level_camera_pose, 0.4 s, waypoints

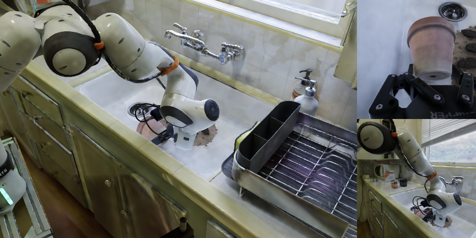R -71 863 948, -50 74 45, 68 1 73, 76. Camera 918, 0 63 78, 100 0 0
R482716487450574545568501573076

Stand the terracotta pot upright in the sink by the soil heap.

R486720488449571548568501573035
